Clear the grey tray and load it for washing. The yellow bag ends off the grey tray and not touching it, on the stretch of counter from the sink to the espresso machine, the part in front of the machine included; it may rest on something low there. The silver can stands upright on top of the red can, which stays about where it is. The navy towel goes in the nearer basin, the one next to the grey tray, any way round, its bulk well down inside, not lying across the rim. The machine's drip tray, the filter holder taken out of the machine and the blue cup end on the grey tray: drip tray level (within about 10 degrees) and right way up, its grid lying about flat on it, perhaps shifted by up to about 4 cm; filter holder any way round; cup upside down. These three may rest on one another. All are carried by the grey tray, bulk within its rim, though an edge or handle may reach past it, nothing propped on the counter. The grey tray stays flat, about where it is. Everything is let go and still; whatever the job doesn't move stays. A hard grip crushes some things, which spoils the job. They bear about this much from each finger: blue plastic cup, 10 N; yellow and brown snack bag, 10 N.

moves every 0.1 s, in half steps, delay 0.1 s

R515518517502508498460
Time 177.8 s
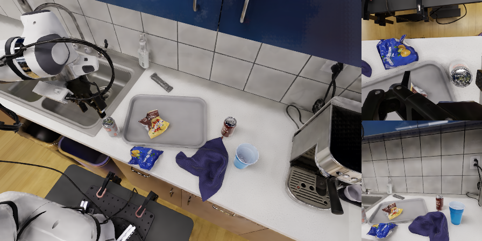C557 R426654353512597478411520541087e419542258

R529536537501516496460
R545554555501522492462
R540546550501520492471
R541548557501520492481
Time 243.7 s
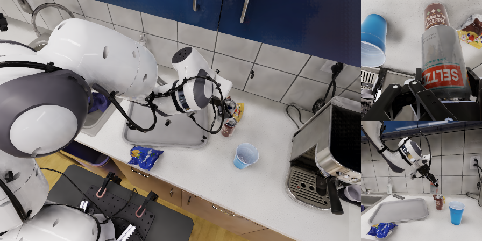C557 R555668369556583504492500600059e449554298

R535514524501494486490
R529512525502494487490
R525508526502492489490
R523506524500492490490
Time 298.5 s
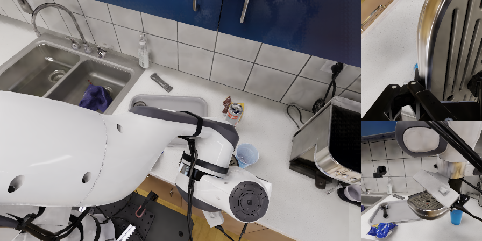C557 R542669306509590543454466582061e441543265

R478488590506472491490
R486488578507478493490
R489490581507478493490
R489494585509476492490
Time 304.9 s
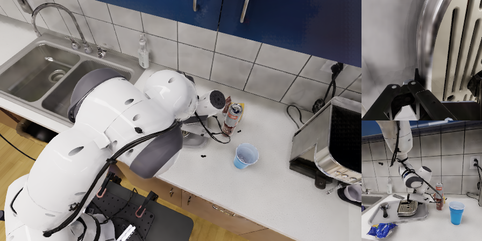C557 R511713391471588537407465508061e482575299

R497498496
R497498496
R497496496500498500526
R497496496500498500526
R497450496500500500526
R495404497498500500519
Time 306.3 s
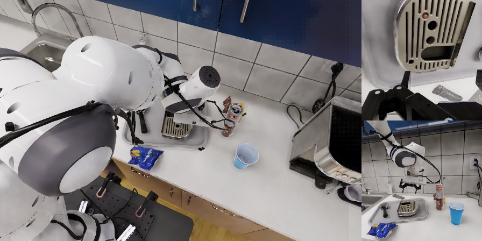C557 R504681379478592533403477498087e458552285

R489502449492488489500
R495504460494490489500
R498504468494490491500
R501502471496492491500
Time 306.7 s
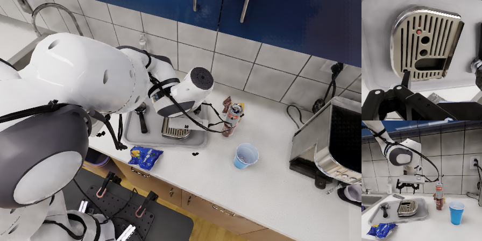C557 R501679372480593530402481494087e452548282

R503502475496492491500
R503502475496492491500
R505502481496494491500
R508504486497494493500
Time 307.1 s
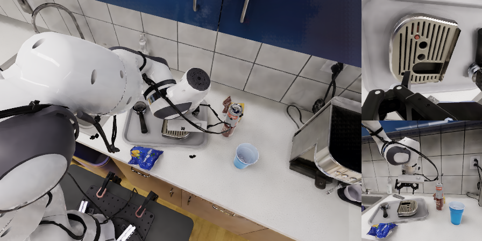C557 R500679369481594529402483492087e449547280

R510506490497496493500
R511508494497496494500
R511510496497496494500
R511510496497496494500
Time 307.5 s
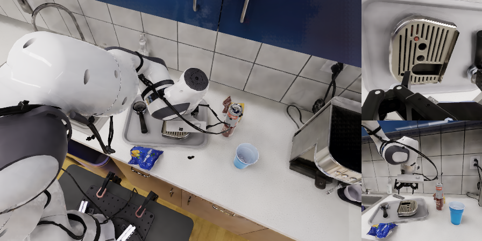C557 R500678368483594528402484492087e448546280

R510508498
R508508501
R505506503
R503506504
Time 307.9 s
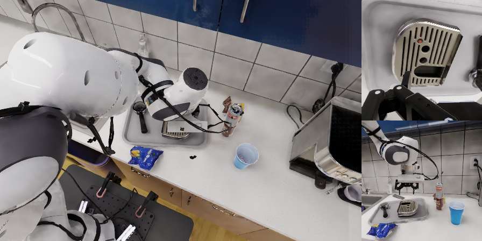C557 R501678367484595527401487490087e448546280

R501506506
R501504506
R501502506
R501500506
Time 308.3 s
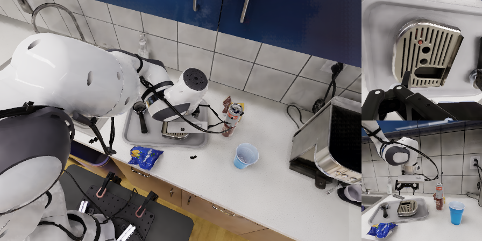C557 R501679367484595527401487490087e449547280

R501498506
R503498504
R501498504
hold
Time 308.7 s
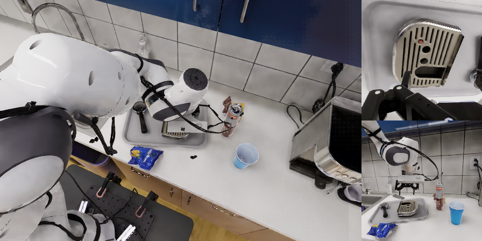C557 R501679367484595527401486491087e449547280

hold
R500502498498502502500e502500500
R497506493499508508500e504502499
R495512483499520516500e508502499
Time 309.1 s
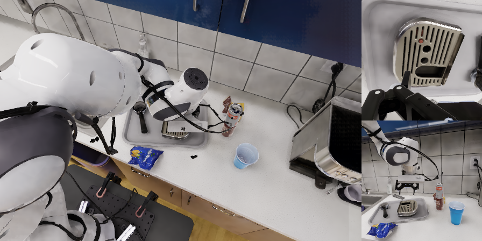C557 R501679368484595527401486491087e449547280

R493520473498534525500e512504500
R487528464499548537500e518504497
R484532456498560545500e520506496
R479536453500570553500e524506496
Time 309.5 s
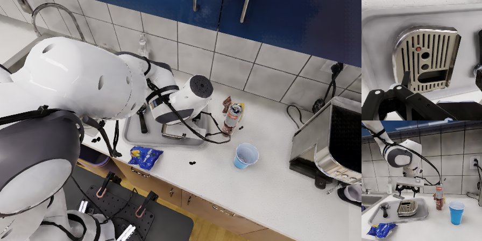C557 R501682365478593529403475508087e452548280

R477534453499580561500e526508495
R475532456500590567500e527508493
R477528462499596573500e529510493
R482522469502602577500e533510490
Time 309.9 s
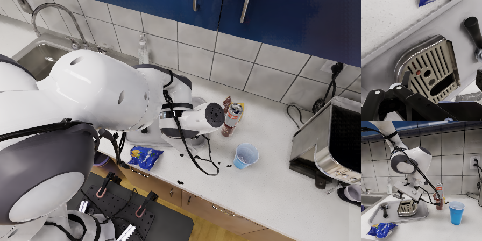C557 R498688358466585539426449545087e457549280

R492514477503608581500e532512488
R505508483506612584500e534512488
R522502486508614586500e534514486
R540496486512616587500e536514485
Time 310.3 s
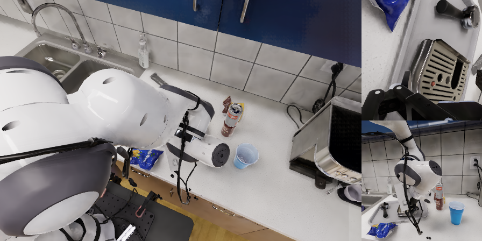C557 R498691355461570561485430570087e463551278

R558492485516616587500e536514483
R577490477522616583500e535516481
R594490468525616581500e533516482
R608490456529614578500e533516480
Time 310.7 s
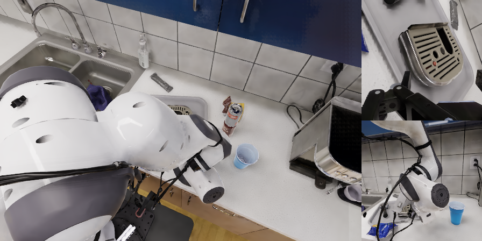C557 R508691353478551583554435553087e469554276

R617492442532610573500e531516480
R625494428535606567500e529514480
R626496413535602559500e527514479
R624498400534598551500e523512480
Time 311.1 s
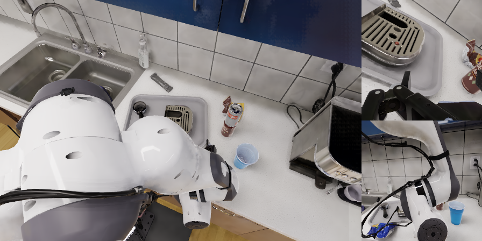C557 R526691345512536593591459504087e474557273

R616500391534592542500e519512480
R603500385533584537500e517510483
R589500386530574529500e514508485
R576500392527566523500e512506488
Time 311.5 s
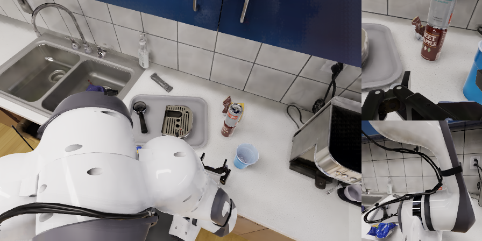C557 R543692330545529585589484458087e478560270

R561500403523556516500e508504490
R544498421518544511500e505502493
R528496442511532506500e501500496
R515494463507522503500e497496496
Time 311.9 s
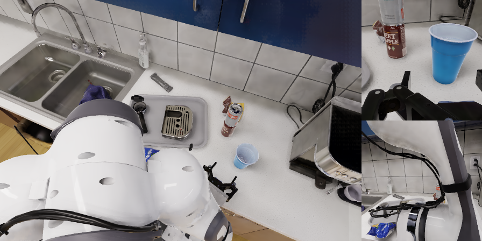C557 R552694318562526574577498437087e481561269

R510490476504514501500
R505490481504512499500
R503490483504510497500
R503490483502510498500
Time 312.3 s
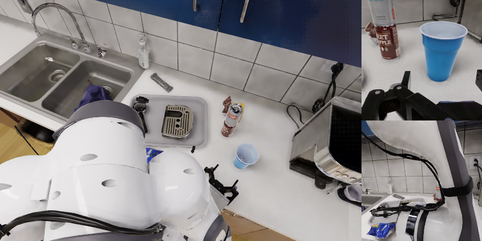C557 R554694316564525572575500434087e481562268

R503490483502510498500
R501492486502508498500
R500492490
R499492494
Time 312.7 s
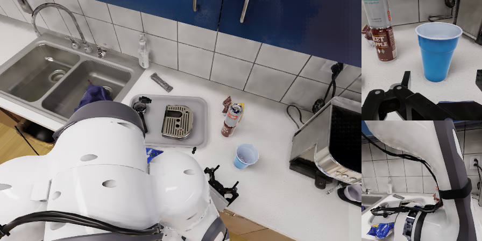C557 R554693314567524570572501431087e481562268

R499494496
R500494498
R500494500
R498494500
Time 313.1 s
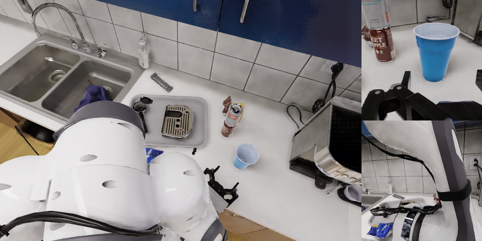C557 R554693314568524570572501430087e481562268

R498496502
hold
hold
hold
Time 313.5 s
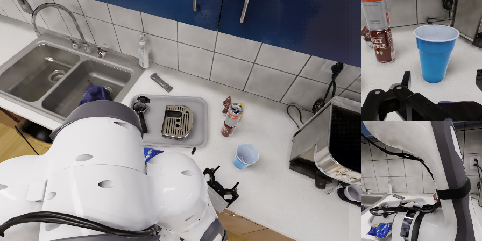C557 R554692314568523570572500430087e480561268

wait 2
R520516519
R541528535
R558540550
R571556564
R576568571
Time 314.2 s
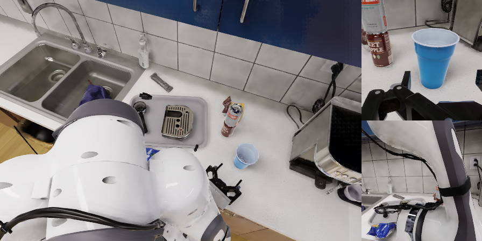C557 R558692317569522569571499430087e482563270

R571568564
R564564561
R559558556
R552550549
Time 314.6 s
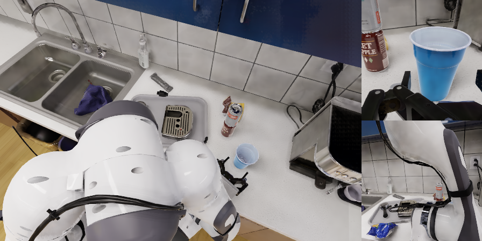C557 R567697325568522570572499430087e487568274

R542542539
R535538534
R530536529
R527534527499500506500
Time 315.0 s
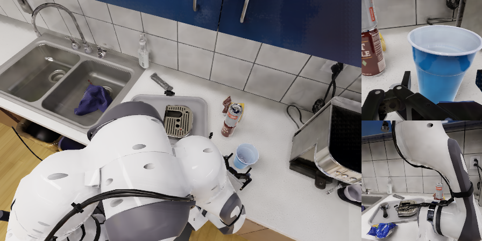C557 R571700330568522570572498431087e490572276

R525534526499500506500
R525532526501500506500e522530500
R523532526501500506500e524530498
R525532524501500506500
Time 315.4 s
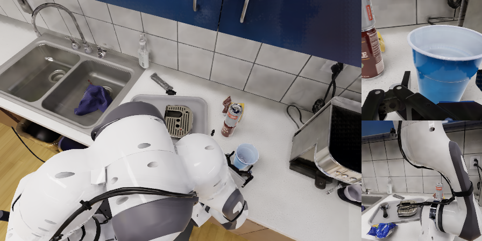C557 R574701333568523570572498431087e491574277

R523530516
R520528510
R517526505
R513526504
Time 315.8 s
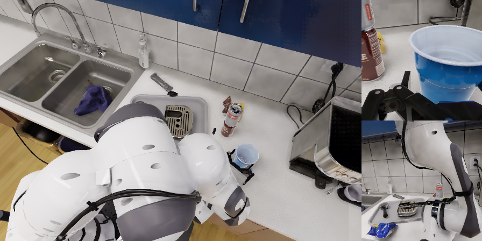C557 R575702336567523570573498431087e492575277

R513524504
R513524504
R511520502
R509516502
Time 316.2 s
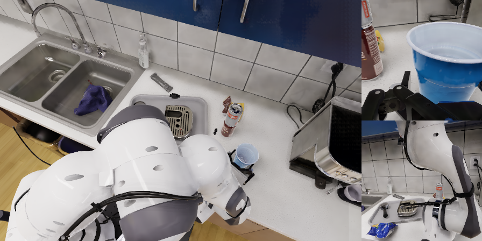C557 R576703336567524570573499431087e492576277

R504508501
hold
hold
R498496500
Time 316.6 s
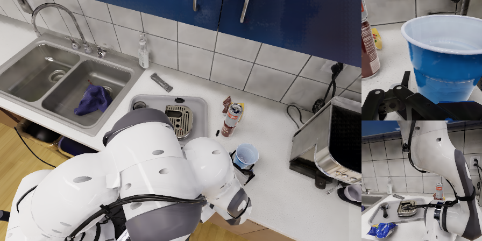C557 R577705336567524570572500431087e494578277

R498496500
R496496499
R496496499
R496496499
R496496499
R496496499
R496496499
R496496499
R496496499
R496496499
R498496498
R498496500
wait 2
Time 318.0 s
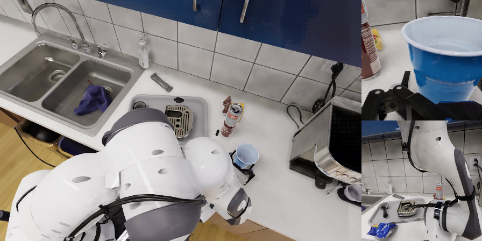C557 R577705336567524570572500431087e494578277

hold
hold
hold
R500502500500500500485
R500500500500500500485
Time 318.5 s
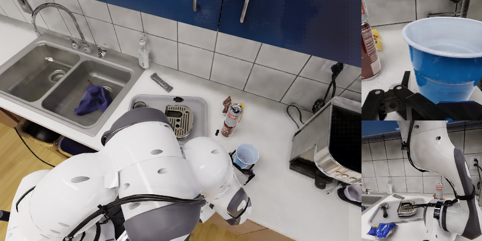C557 R577705336567524570572500431085e493578277

R500500500500500500489
hold
hold
hold
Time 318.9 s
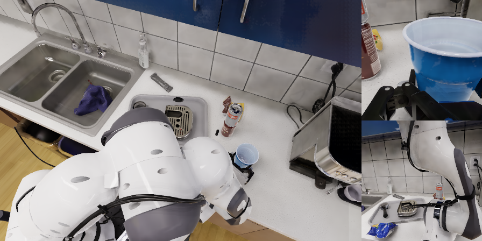C557 R577705336567524570572500431073e493578277

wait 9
R500500500500500500514
R500500500500500500514
R500500500500500500511
hold
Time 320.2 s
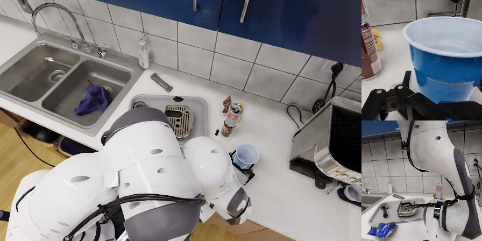C557 R577705336567524570572500431086e493578277

hold
hold
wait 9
R500500500500500500485
R500500500500500500485
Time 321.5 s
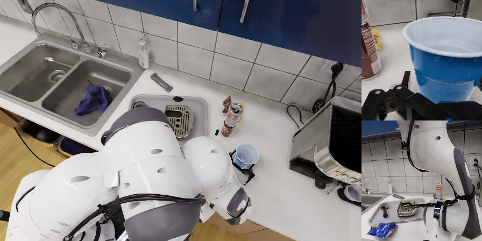C557 R577705336567524570572500431085e493578277

R500500500500500500489
hold
hold
hold
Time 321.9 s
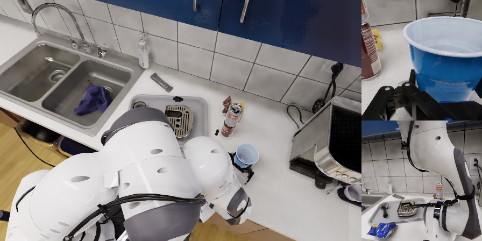C557 R577705336567524570572500431072e493578277

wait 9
R500500500500500500515
R500500500500500500515
R500500500500500500511
hold
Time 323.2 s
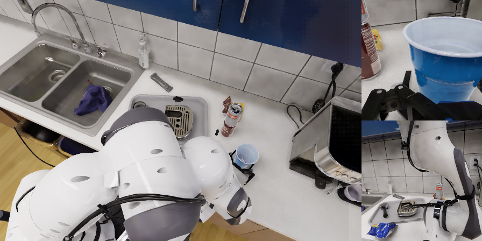C557 R577705336567524570572500431087e493578277

hold
hold
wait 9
R500500500500500500485
R500500500500500500485
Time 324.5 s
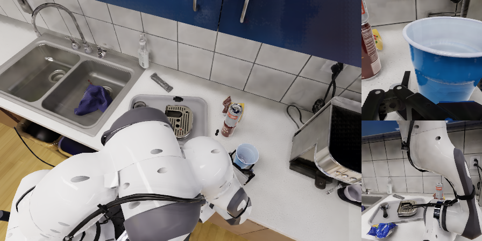C557 R577705336567524570572500431085e493578277

R500500500500500500489
hold
hold
hold
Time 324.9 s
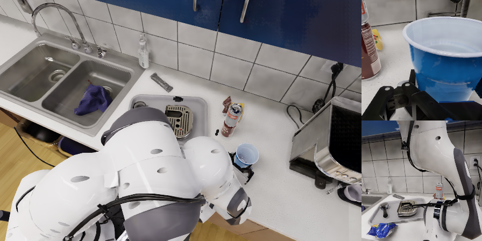C557 R577705336567524570572500431072e493578277

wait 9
R500500500500500500515
R500500500500500500515
R500500500500500500512
hold
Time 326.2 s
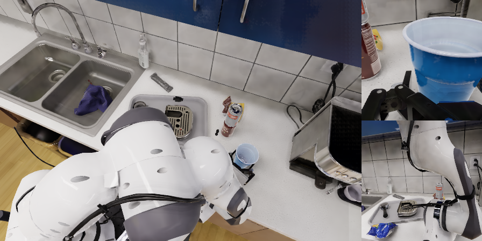C557 R577705336567524570572500431086e493578277

hold
hold
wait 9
R500500500500500500485
R500500500500500500485
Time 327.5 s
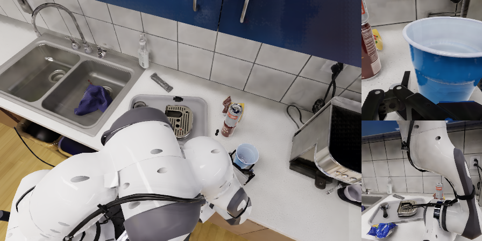C557 R577705336567524570572500431086e493578277

R500500500500500500488
hold
hold
hold
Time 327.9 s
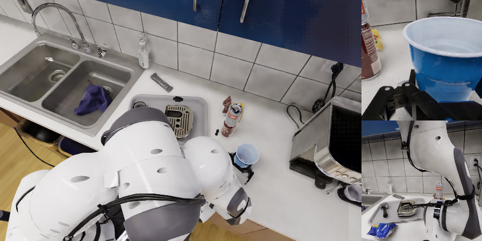C557 R577704336567524570572500431072e493576277

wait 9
R498472502500498498500e487480498
R495412507497494493500e454438492
R488356510492490487500e418400485
R479344510491488485500e407392483
R475380507492490489500e424416486
R474430503495492495500
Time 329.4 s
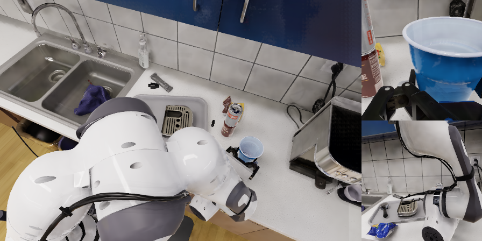C557 R577689337567522571574494433072e486568276

R478476502498494498500
R484498503
R491506504
R495504505
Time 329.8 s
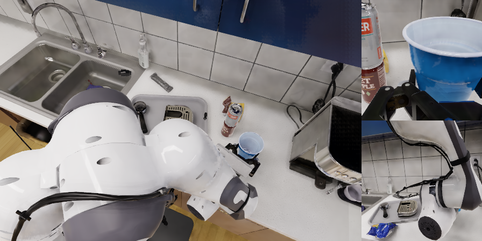C557 R575683337566523572575492434072e481563275

R499500504
hold
hold
R504498501
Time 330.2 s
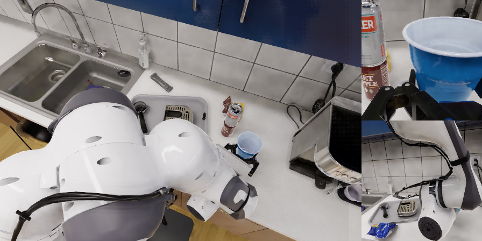C557 R574683337565523573576492435072e481563275

R504498501
R504500501
hold
hold
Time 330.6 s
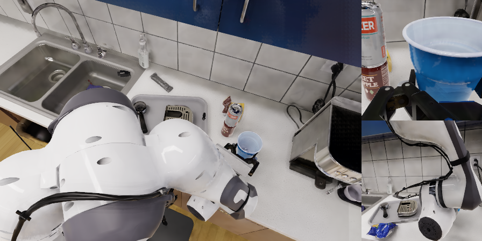C557 R574683338565523573576492435072e481563275

R504502499
R504502499
R504502499
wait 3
R487480508494490489500
R475456517485482476500
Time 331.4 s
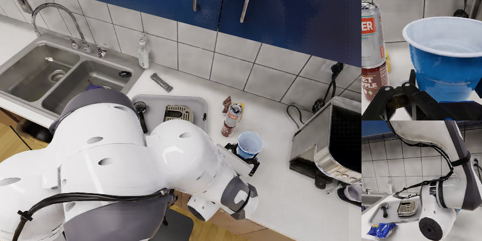C557 R574683338565522573576492436072e481563275

R465434521480476467500
R459416520476472460500
R449406520476470458500
R442404517475470456500
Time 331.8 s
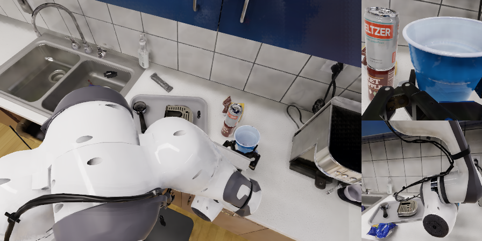C557 R572676342558519579581477447072e478560274

R438406516475472454500
R436410516475472454500
R434416518477472453500
R434420518477472453500
